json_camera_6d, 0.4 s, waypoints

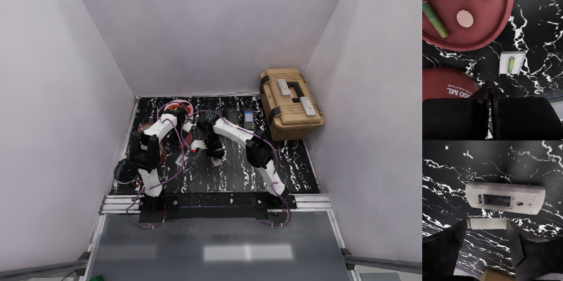R 33 71 983, -8 71 69, -37 -67 64, 61. L -197 41 998, -1 53 84, 86 44 -26, 0. Camera 952, 0 -50 -86
{"right": {"position": [0.033, 0.071, 0.983], "rotation": [-0.925, 0.206, -0.320, -0.372, -0.669, 0.644], "gripper": 0.061}, "left": {"position": [-0.197, 0.041, 0.998], "rotation": [0.513, -0.722, 0.465, 0.859, 0.439, -0.265], "gripper": 0.000}}

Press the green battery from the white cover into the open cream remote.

{"right": {"position": [0.141, 0.006, 1.001], "rotation": [-0.991, -0.080, -0.111, 0.001, -0.812, 0.583], "gripper": 0.056}, "left": {"position": [-0.167, 0.075, 0.999], "rotation": [0.509, -0.721, 0.471, 0.861, 0.436, -0.262], "gripper": 0.021}}
